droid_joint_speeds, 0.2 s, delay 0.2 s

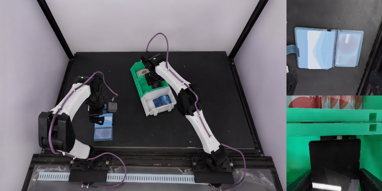R joints 34 150 146 -76 11 14, 462 -29 76, 25 -6 -97, 32 -94 14, 53. L joints -8 86 64 -76 6 73, 212 256 124, -15 -9 -98, -97 -15 16, 86. Camera -170 11 970, 51 3 -86, 2 -100 -2

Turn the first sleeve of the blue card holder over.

[-0.01, -1.11, -1.77, 1.14, -0.27, -0.25, 0.41, 0.05, 0.08, 0.15, -0.14, 0.51, -0.38, 0.00]
